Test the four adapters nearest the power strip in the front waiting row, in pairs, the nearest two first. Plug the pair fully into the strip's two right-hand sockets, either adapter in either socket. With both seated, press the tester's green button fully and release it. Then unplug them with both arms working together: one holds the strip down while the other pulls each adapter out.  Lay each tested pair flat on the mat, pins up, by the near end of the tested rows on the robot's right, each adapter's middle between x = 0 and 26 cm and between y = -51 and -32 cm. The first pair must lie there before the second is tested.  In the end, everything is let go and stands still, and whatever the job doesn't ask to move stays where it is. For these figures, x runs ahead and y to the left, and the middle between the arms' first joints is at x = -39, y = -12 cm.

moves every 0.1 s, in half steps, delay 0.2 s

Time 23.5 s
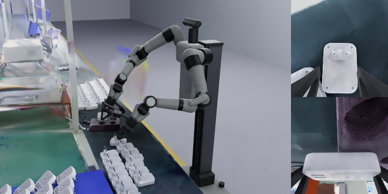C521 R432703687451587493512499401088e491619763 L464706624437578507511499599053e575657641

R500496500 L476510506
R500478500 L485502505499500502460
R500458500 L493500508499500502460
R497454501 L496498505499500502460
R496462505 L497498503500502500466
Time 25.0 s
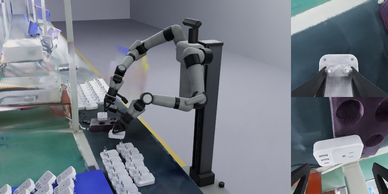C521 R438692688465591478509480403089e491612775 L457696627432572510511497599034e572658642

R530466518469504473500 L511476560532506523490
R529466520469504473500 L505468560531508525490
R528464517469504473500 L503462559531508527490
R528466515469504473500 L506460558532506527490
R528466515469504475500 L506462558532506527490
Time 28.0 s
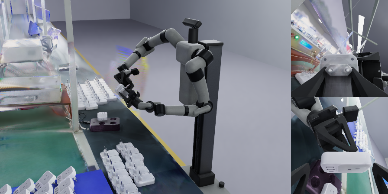C521 R468659700517526405448421469089e504613808 L463659687424453544565439546034e588683686

L498496499
L499496497
L499496497
L501496498
L501496498
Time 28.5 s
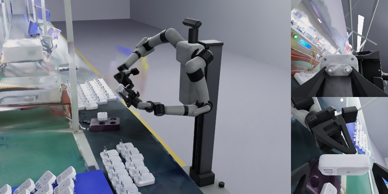C521 R468659700517525405448420470089e503613807 L463659688424452544565439546034e588683686

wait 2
R498500495
R495500490501498498500
R492502482
R490506477501498498500
R491512473
R490518470
R489522472
R488524474
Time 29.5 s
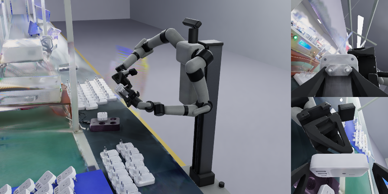C521 R465659696518525405447421469089e501615804 L463659688424452544565440546034e588683687

R492518482
R498512489
R500508494502498501460
R500508496502500501460
R498504495500500500460
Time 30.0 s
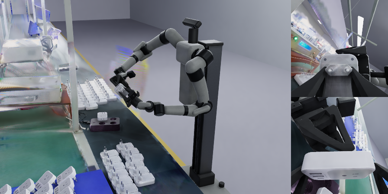C521 R463662692518525405447421469086e499619801 L463659688424452544565440546034e588683687

R499504497500500500460
R499504497500500500460
hold
R499502497
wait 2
L499498502500502500521
L499498502500502500521
L501502503501502498519
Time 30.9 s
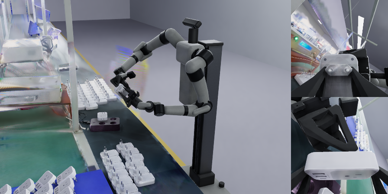C521 R463663692519525405447421469082e499620801 L463659688424452544565440547034e587683687

R504502500
R504502500
hold
hold
L501500498
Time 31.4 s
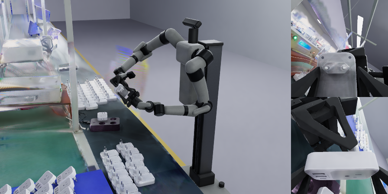C521 R463663692518526405447421469082e499620800 L463659688424452544565440546053e588683687

L501498496
R499500502 L512498479
R496500505 L522498464
R492504510505500504490 L523504451492498499460
R487506512510500508490 L521510457487502499460
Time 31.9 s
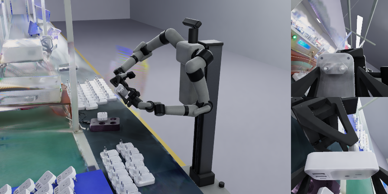C521 R463663692518525405447421469082e499620800 L464658686425452545565439545053e588682685

R486512510518498513490 L503520465475504497460
R485514505526498521490 L487528473467506496479
R485514501529498526490 L476530480464508495500
R489514500531496527490 L476530480464508495500
R490514498532496527490 L474530479462508494500
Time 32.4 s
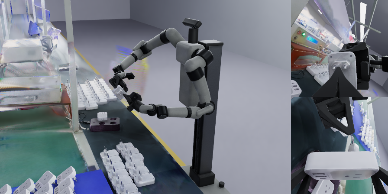C521 R460666692515539409456421458082e499617800 L466663678425463554565446554000e589681676

R488514498532496527490 L473532477459508495500
R489510496531494527490 L474530479461508496500
R490512494531494527490 L474528479463506496500
R493512491531494527490 L474526484462506498500
R493512491531496527490 L475526482462508498500
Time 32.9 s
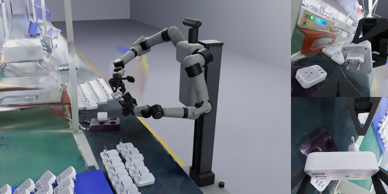C521 R457671692506566425475428435082e498610798 L460673673427489568566461564000e582675663

R492510493531496527490 L474526479463508496500
R492510493532494527490 L473528477461508496500
R490510492532494527490 L472526479460508498500
R490510492531496527490 L473524481462508498500
R490510492531496527490 L475524482465508497500
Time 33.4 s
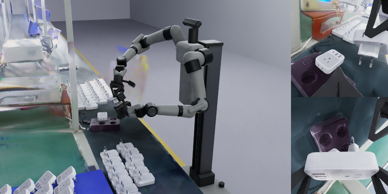C521 R454676691491584446492446416082e496606793 L453681668432516572569480570000e575669653

R490510492531494525490 L475526482465510497500
R490508492529494524490 L479536483470508499500
R488510493529496526490 L482546487477506500500
R483514500531498527490 L490544494487504499500
R484512498531498527490 L496534505
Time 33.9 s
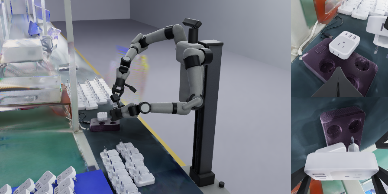C521 R453680689474591469506470405082e493604785 L448690663437539567572498569000e568662648

R485512494529498526490 L498514506
R485516494527498523490 L499504504
R490522498518498515490 L499498504
R492522499510500508490 L499498504
R492522505505502504490 L499498504
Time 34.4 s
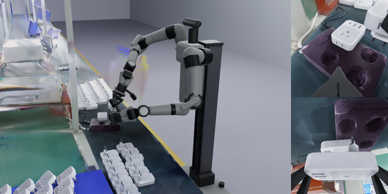C521 R450685688456589490512495401082e492604775 L447696663438542567573499568000e566662648

R493522506 L500500504
R498520506503500503490
R496514505
R496512505
R493512506
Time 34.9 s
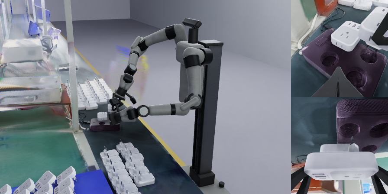C521 R449689688453588493513500401082e491606772 L447695663438541567573500568000e566662648

R496514505
R497514503
R497508503
R496504505
R496502505
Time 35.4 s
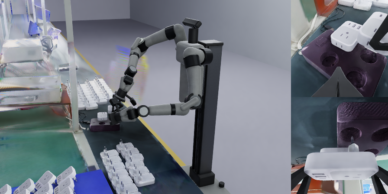C521 R449692688452588494513500401082e491608771 L447695663438541567574500568000e566662648

R496502505
R496502505
R496500505
R496500505
R497500503
hold
R499506504501502498490
R502510507499504497490
R504516506
R505520504
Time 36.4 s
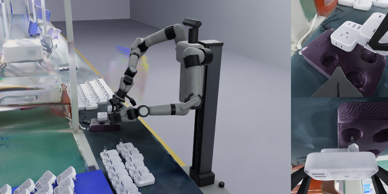C521 R449692688452588494512500401082e491608771 L447695663438541567574500568000e566662648

R506522502
R501522503
R503520499
R503520497
R507518498
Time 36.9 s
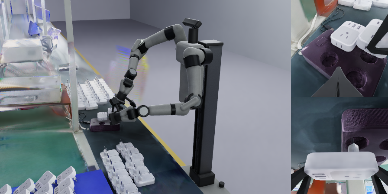C521 R449697690453588495510500401082e491610772 L447695663438541567574500568000e566662648

R507520503
R509526504
R500500500500500500490
hold
hold
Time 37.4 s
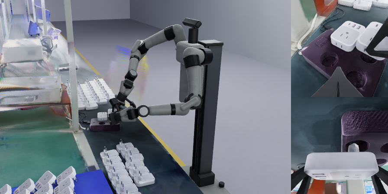C521 R449698690452587495511500401082e491611771 L447695663438541567574500568000e566662648

hold
R502492501
R502480501
R503468499
R503458499
R504478501
R500494500
R502506501
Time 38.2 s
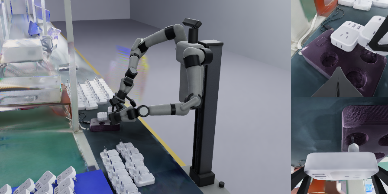C521 R449694690451587494511500401082e491609772 L447695663438541567574500568000e566662648

R504508500
R504510500
R502508501
hold
R503500497
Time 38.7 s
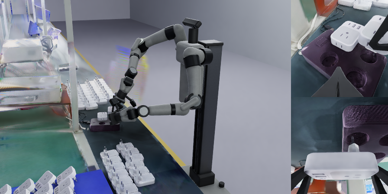C521 R449694691452587495511500401082e491609772 L447695663438541567574500568000e566662648

R503500497
R503500497
R503500497
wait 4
R501504496
R504508491
R504512491499500502490
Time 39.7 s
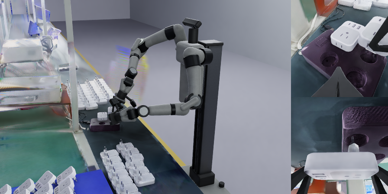C521 R449695690452588495511500401082e491609772 L447695663438541567574500568000e566662648

R504514491
R500516496
R497518501
R500518506
R502516507
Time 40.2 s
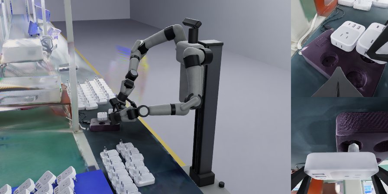C521 R450698688452587494511500401082e491611770 L447695663438541567574500568000e566662648

R502514505
R499514504
R500518504
R503522503
R505520504
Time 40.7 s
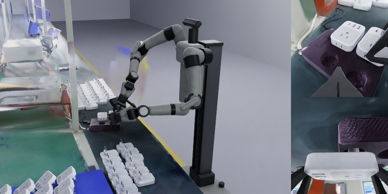C521 R450701689451587494511499401082e491613770 L447695663438541567574500568000e566662648

R504520506
R504522506
R506522507
R505518504
R500500500
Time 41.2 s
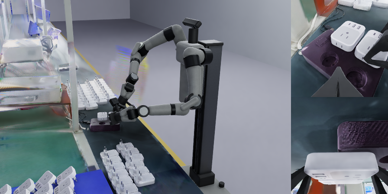C521 R450703689451587494511499401082e491614769 L447695663438541567574500568000e566662648

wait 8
R498500499499500502514
R498500499499500502509
R500502500500500500509
hold
hold
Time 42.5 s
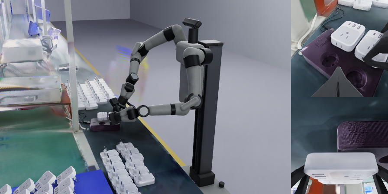C521 R450703689451587494511499401088e491614769 L447695663438541567574500568000e566662648

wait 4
R499496502
R499492502
R500472500
R500456500
R496432500
R493422506
R468420518495508509500
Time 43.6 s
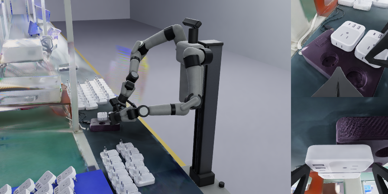C521 R451699688451587494512499401089e491612771 L447695663438541567574500568000e566662648

R447426527490512515500
R436450540489516517500
R434464539487516517500
R438470532487514517500
R438470532487514517500
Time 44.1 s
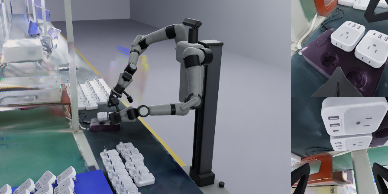C521 R442685695444583494503495400089e492604777 L447695663438541567574500568000e566662648

R435472535488516519500
R432474538488516519500
R453484529491512512500
R452482531491512512500
R443476532488514515500
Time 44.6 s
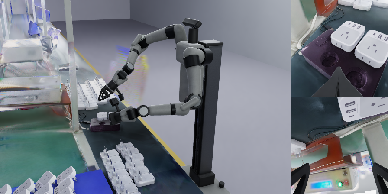C521 R428679702432573493493484401089e493604781 L447695663438541567574500568000e566662648

R430474542487516518500
R451482533493512512500
R454484530493512512500
R444476530490514515500
R432472538487516518500
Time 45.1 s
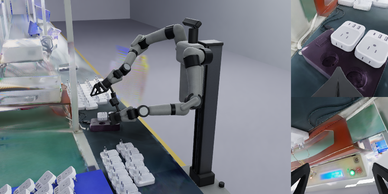C521 R415675709424565495486475404089e493605783 L447695663438541567574500568000e566662648

R456484526491510512500
R458486525491510512500
R446480531490512515500
R432474538487516518500
R460484521492510510500
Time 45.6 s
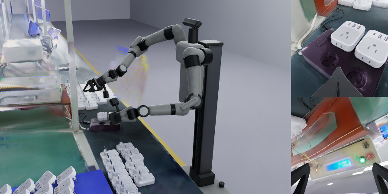C521 R403671717416555498479465409089e493608783 L447695663438541567574500568000e566662648

R461494507495506507500
R451494500495506509500
R449494504493506508500
R464506493
R472510485
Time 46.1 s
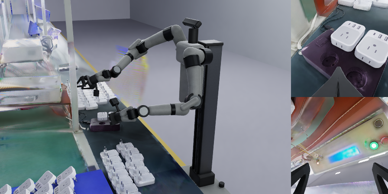C521 R389668723411546503475456414089e492612779 L447695663438541567574500568000e566662648

R477506483
R480504484
R483502489
R488502493
R490502492
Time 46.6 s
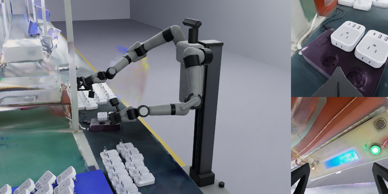C521 R383669721411545503475455414089e490616773 L447695663438541567574500568000e566662648

R490500494
R490500494
R490500494
R490500492
R494500493
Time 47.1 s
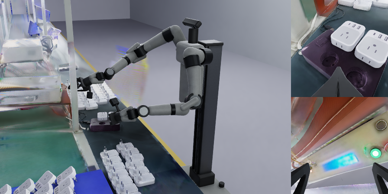C521 R380670720411545502475455414089e490617770 L447695663438541567574500568000e566662648

R498498495
hold
hold
hold
hold
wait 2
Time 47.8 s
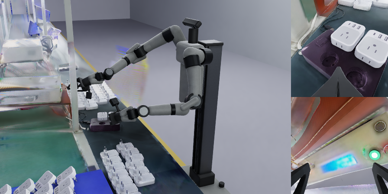C521 R379670719411545502475455414089e490617768 L447695663438541567574500568000e566662648

hold
R496500499
R493502497
R491502495
R494502493
R494502493
R491502495
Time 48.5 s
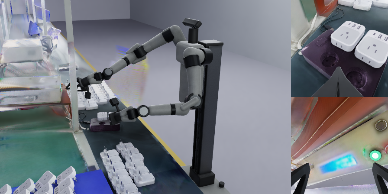C521 R377670719411545502475455414089e490618766 L447695663438541567574500568000e566662648

R492502493
R492502493
R493502491
R492502493
R494504493
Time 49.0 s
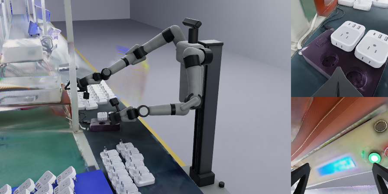C521 R375670719411545502475455414089e490618762 L447695663438541567574500568000e566662648

R494502493
R494502493
R496502494
R495504492
R492504493
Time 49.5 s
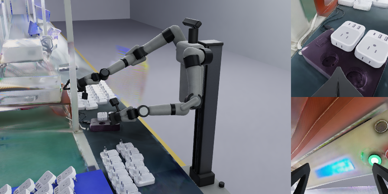C521 R373671718411545502475455414089e490618758 L447695663438541567574500568000e566662648

R497504492
R502504490
R500502494
R496500499
hold
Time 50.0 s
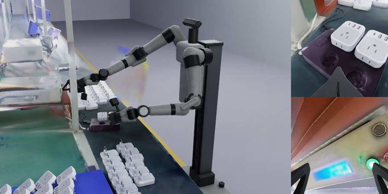C521 R372671717411545502475455414089e490619754 L447695663438541567574500568000e566662648

R500502496
R500502496
R499502497
R499502497
R499502497
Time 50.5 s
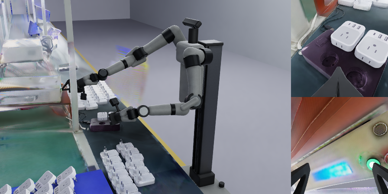C521 R371671717411545502475455414089e490619752 L447695663438541567574500568000e566662648

R497502497
R497502497
R499502497
R500500500
R500500500
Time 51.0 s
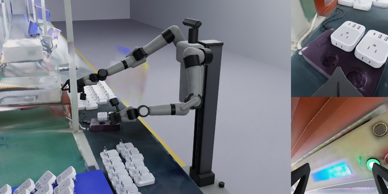C521 R370671717411545502475455414089e490620752 L447695663438541567574500568000e566662648

hold
R497496501
R497496501
R497496501
R510490508513496505500
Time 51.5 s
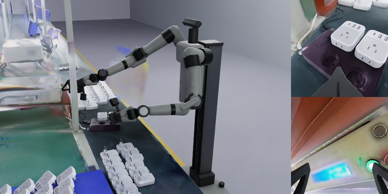C521 R371672717411545502475455414089e490619753 L447695663438541567574500568000e566662648

R522482515527492508500
R528470528521498508500
R528456534506504507500
R543462533
R556472534
R538480529
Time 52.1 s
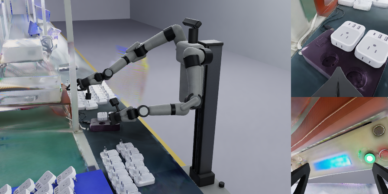C521 R379669718409542503481465408089e490613763 L447695663438541567574500568000e566662648

R538480519500502500500
R557486509501498496500
R553492501502498494500
R545498494505498491500
R549504483507494488500
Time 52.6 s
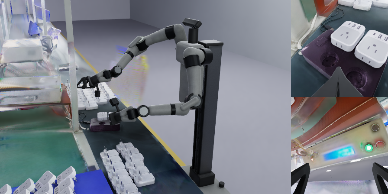C521 R393667721410545501482467407089e492605776 L447695663438541567574500568000e566662648

R558514471508490486500
R560516467508490486500
R560516472508490486500
R563516470508490484500
R541508482506494490500
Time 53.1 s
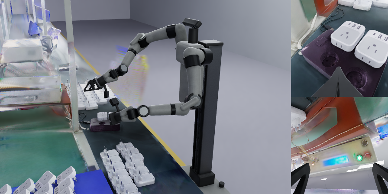C521 R407671715416554498486474404089e493601779 L447695663438541567574500568000e566662648

R541508482506494490500
R552516477508492486500
R566522467509488482500
R543512478506492490500
R543508476505494491500
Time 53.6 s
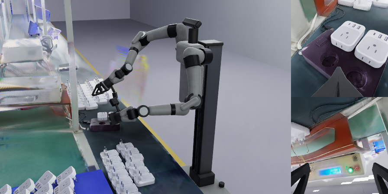C521 R420676709424564495490482402089e494598780 L447695663438541567574500568000e566662648

R554514469509492486500
R567520459508488484500
R566518461508488486500
R566520467508488484500
R567520464509488482500
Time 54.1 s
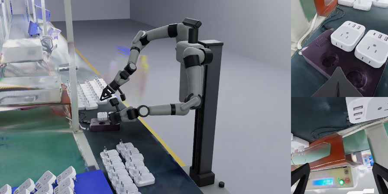C521 R432680703432573494496488401089e494597778 L447695663438541567574500568000e566662648

R545510472506492490500
R546508470506492490500
R557514468508490486500
R566518461508488484500
R561524463507488488500
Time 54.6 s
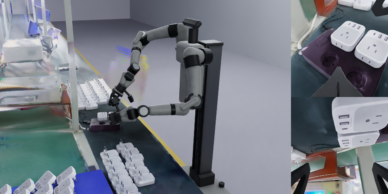C521 R446685697442581494503495400089e493597775 L447695663438541567574500568000e566662648

R549528472506492490500
R541528477504494489500
R524532488502496494500
R505530498
R497528501
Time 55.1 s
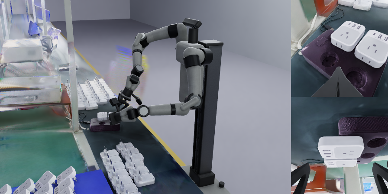C521 R458691690452587494511499401089e492600770 L447695663438541567574500568000e566662648

R497520497
R496510494
R498510495
R495510496
R497512497
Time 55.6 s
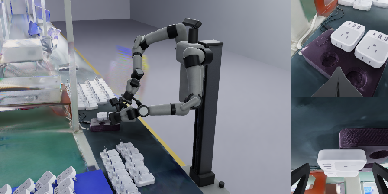C521 R459697690453588495511500401089e492603769 L447695663438541567574500568000e566662648

R497510497
R497510497
R497510497
R497506497
R497502497
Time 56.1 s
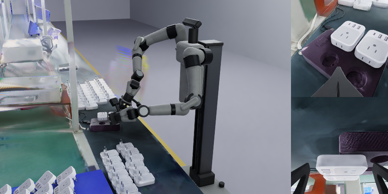C521 R459699690453588495511500401089e492605768 L447695663438541567574500568000e566662648

R495498496
R495498496
R495498496
R497498497
hold
hold
